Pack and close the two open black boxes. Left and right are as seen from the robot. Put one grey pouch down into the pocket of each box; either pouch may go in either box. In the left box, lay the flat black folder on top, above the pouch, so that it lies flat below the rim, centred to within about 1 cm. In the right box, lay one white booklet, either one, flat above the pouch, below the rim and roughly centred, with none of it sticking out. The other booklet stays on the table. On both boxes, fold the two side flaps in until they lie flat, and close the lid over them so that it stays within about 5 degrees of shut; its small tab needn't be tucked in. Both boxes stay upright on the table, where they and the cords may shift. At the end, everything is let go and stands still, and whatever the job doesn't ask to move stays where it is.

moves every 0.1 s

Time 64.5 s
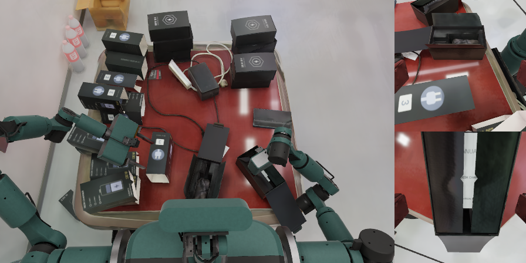C563 R560765348499600500585501553086e605745320 L456734350575564481475500403086e382633319

R504509494495507501500e507503496
R506513491493510501500e511504494
R508516489490513502500e513506492
R509519486488517503500e516507489
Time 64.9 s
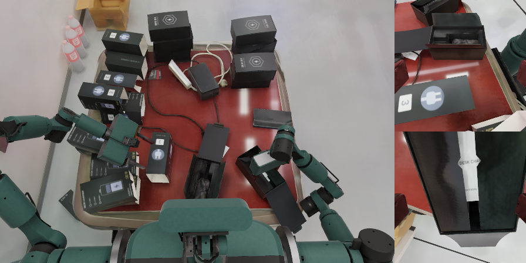C563 R563771343495599487593509537086e610747318 L456734350575564481475500403086e382633319

R510520483486520502500e520508487
R511520480484522502500e522507486
R512520478483524502500e524508483
R512519476481527501500e525507481
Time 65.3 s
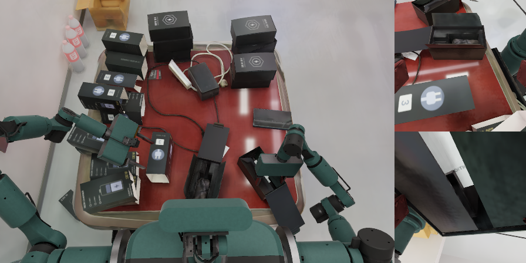C563 R566778336484594469598518504086e618750312 L456734350575564481475500403086e382633319

R513516476479530500500e526506480
R500500500500500500500
R500500500500500500500
R496498502498503500500
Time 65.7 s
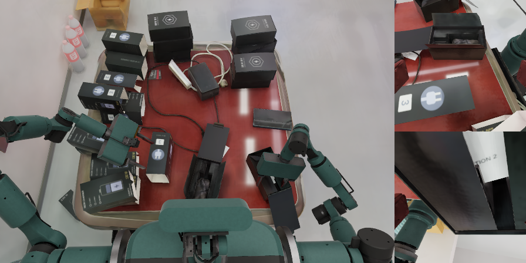C563 R566778334479591465598519491085e620750310 L456734350575564481475500403086e382633319

R497497503
Re502498502
hold
hold
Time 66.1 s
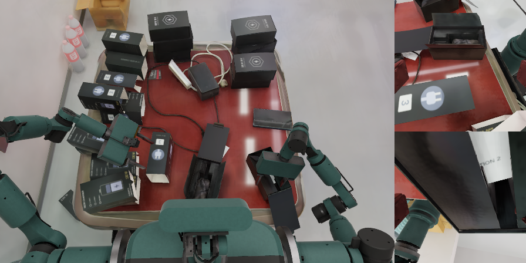C563 R566777335479591464598519491085e620750311 L456734350575564481475500403086e382633319

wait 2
R501495502
R503489504
R503490504
R502490504
